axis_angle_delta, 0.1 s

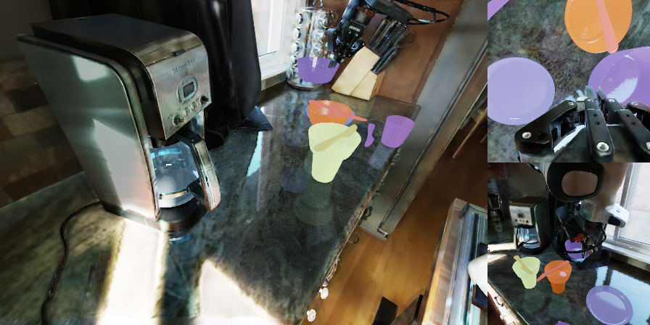R 544 -199 225, 16 24 -96, 48 83 28, 2. Camera 256 535 420, 52 -60 -61, -75 -66 1

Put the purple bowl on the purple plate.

position: 0.3 -9.1 -2.8; rotation: -0.23 0.95 0.23 2.0; gripper: 0.0
